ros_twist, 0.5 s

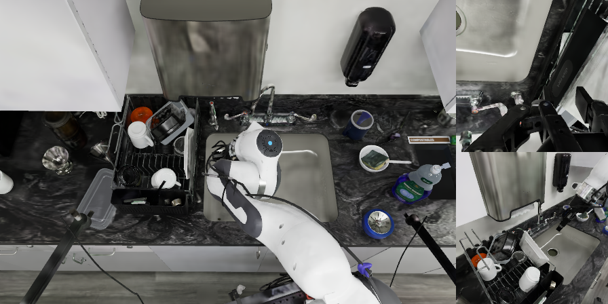R 591 57 283, 41 21 -89, 2 97 24, 32. Camera 95 193 1330, 43 -13 -89, -29 -96 0

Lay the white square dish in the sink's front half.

twist: {linear: {x: 0.047, y: 0.099, z: -0.002}, angular: {x: 0.09, y: -0.09, z: -0.11}}
gripper: {position: 0.032}
